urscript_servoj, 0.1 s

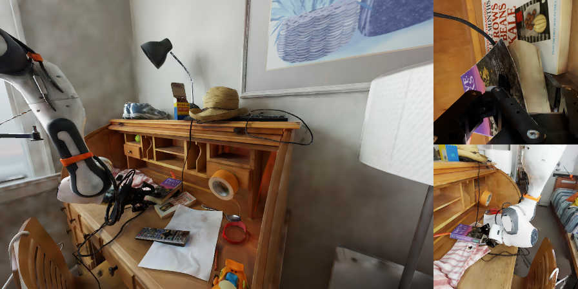R joints 12 36 -3 -128 -150 130 83, 629 22 39, 87 -25 -43, -42 12 -90, 47. Camera 318 -598 435, 77 61 -19, 62 -79 1
servoj([0.2090, 0.6298, -0.0472, -2.2341, -2.6244, 2.2707, 1.4432])
rq_move(118)

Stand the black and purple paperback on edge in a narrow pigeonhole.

servoj([0.2094, 0.6215, -0.0486, -2.2360, -2.6256, 2.2675, 1.4415])
rq_move(232)
